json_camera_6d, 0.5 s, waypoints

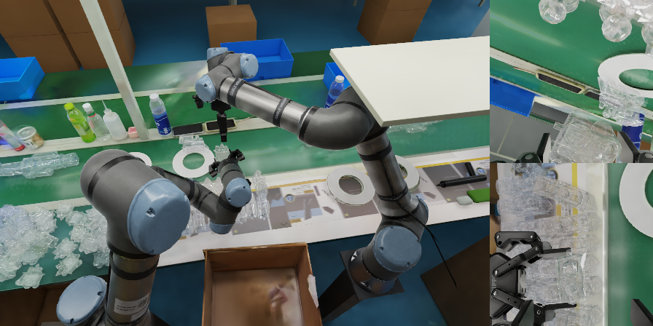R -85 -96 1031, 3 91 41, -13 -40 91, 88. L -86 -27 1047, -23 -39 89, -87 50 0, 65. Camera 960, 0 -63 -77
{"right": {"position": [-0.085, -0.096, 1.031], "rotation": [-0.991, 0.081, -0.106, -0.129, -0.398, 0.908], "gripper": 0.088}, "left": {"position": [-0.086, -0.027, 1.047], "rotation": [0.446, 0.775, 0.447, -0.866, 0.501, -0.004], "gripper": 0.065}}

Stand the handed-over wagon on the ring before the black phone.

{"right": {"position": [-0.093, -0.094, 1.023], "rotation": [-0.975, 0.096, -0.201, -0.223, -0.380, 0.898], "gripper": 0.088}, "left": {"position": [-0.086, -0.027, 1.047], "rotation": [0.445, 0.775, 0.448, -0.866, 0.500, -0.004], "gripper": 0.025}}
